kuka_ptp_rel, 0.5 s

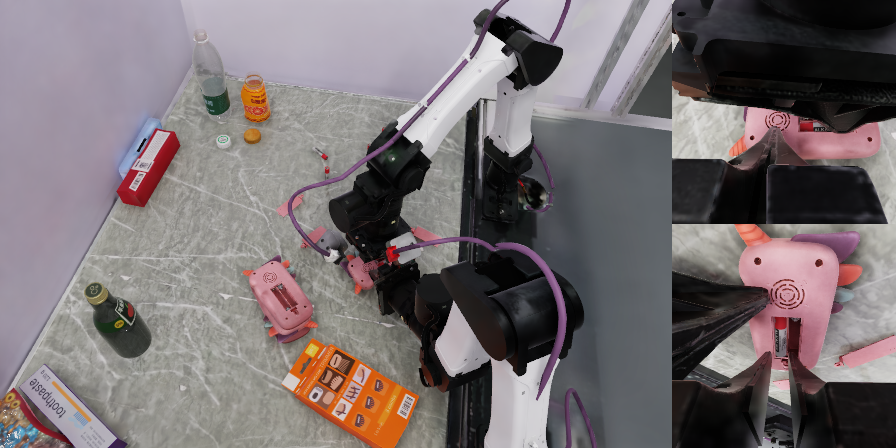R joints 46 106 70 -48 -4 5, 207 -70 44, 2 11 -99, 66 -75 -7, 17. L joints -58 114 20 81 -9 -2, 231 -22 39, 64 -73 -21, -75 -66 1, 0. Camera 216 461 850, 10 -58 -81, -98 -19 1

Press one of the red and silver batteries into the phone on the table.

R: PTP_REL {A1 0.06, A2 0.15, A3 -0.01, A4 0.15, A5 0.04, A6 0.00}
R: GRIP(13.4)
